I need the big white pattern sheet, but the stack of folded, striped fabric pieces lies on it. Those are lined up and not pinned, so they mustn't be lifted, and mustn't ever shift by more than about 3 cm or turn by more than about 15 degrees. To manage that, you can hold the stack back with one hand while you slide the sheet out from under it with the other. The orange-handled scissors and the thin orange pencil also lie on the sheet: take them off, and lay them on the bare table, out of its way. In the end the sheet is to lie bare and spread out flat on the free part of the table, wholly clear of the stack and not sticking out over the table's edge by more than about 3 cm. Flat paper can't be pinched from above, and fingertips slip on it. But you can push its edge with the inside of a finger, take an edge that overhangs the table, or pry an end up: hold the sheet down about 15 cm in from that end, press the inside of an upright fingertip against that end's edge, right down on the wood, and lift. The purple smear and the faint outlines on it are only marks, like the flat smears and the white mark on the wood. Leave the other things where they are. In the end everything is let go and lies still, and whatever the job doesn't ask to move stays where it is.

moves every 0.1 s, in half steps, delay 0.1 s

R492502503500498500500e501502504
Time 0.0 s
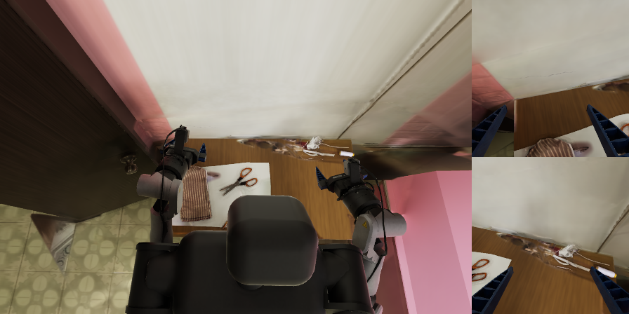C571 R582746327477556580596503526101e586736215 L455752352515561578598501481101e438745246

R472510514501490504500e500506516
R441520530499478508500e501512536
R410526540499468510500e501518554
R381528546501460510500e499518569
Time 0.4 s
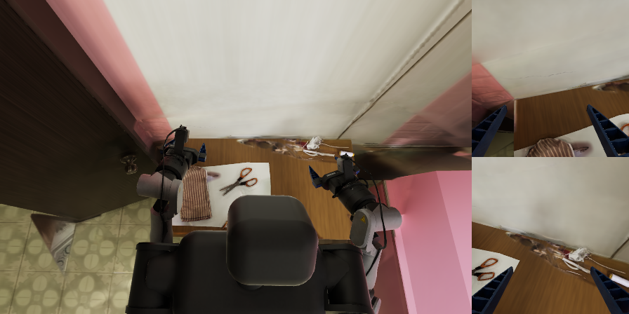C571 R574749331466555576593506536101e586737220 L455752352515561578598501481101e438745246

R353532546501450510500e497518583
R330532539501440508500e495514598
R314532527503434504500e492508608
R308532509504430499500e489500612
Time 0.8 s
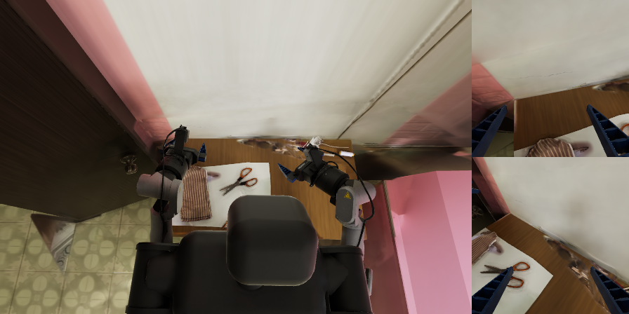C571 R543757339437552558572510569101e585740237 L455752352515561578598501481101e438745246

R311536489503426496500e485492617
R327542471505424489500e481482617
R351550457506426483500e479472614
R384560449507428479500e476464608
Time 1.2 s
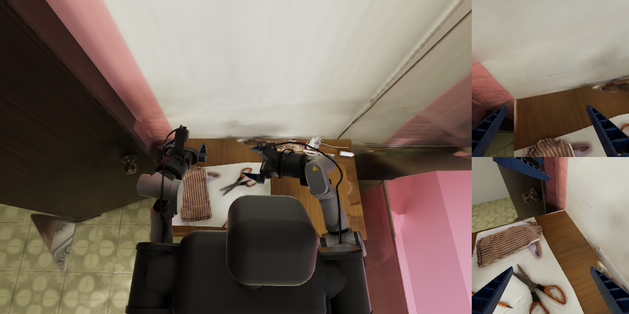C571 R505766335419555519527505596101e582738260 L455752352515561578598501481101e438745246

R421568450509432475500e475456602
R456572459510440470500e476452592
R490570473510446468500e475448582
R516564486510454466500e475448572
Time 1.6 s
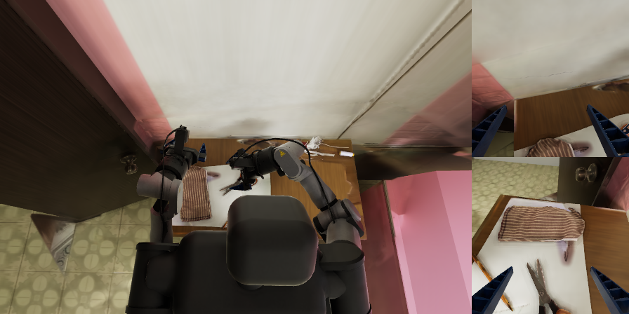C571 R491780324429569486480499598101e577730279 L455752352515561578598501481101e438745246

R535556503512462468500e480448561
R544544512510468472500e482454549
R547532520509478477500e485460538
R539520519506484483500e490470528
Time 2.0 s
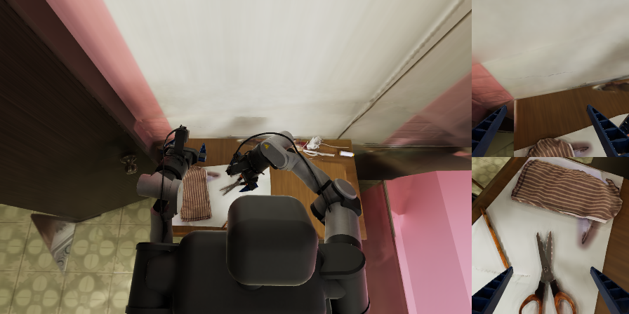C571 R498791324450583475454499589101e573720291 L455752352515561578598501481101e438745246

R524510515505490489500e492482517
R509502507501498496500e497492506
hold
hold
